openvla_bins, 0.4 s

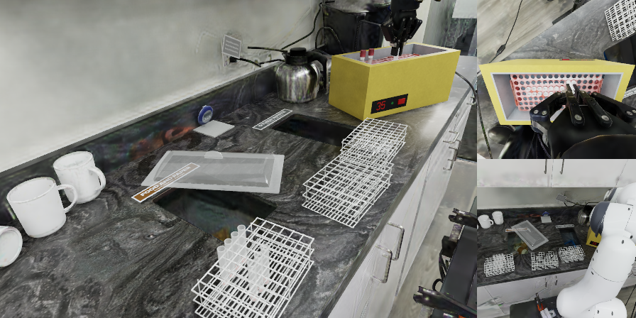R 473 -322 976, 7 87 50, -93 23 -28, 12. Camera 414, -7 -87 -49

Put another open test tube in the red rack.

128 136 132 128 128 128 0
